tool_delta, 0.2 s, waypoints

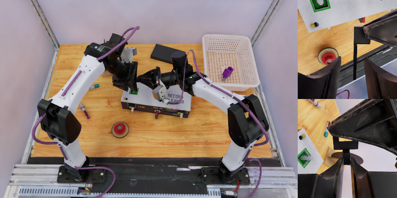R -34 737 514, -97 24 -9, -25 -91 32, 12. L -73 745 481, 44 88 17, 88 -38 -29, 40. Camera 974, 0 87 50, 100 0 0

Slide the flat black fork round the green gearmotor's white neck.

R500500500500500500488 L503501499500502500501
